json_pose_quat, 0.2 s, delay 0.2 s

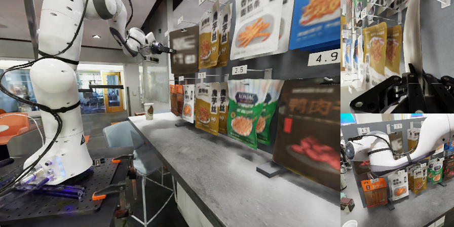R 480 385 511, 73 -61 -31, 64 77 0, 7. Camera 316 -531 291, 13 97 -19, 99 -14 -3
{"arm": {"position": [0.480, 0.385, 0.511], "rotation": [0.553, 0.274, 0.761, -0.199], "gripper": 0.007}}

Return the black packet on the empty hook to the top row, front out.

{"arm": {"position": [0.436, 0.371, 0.519], "rotation": [0.554, 0.275, 0.761, -0.199]}}
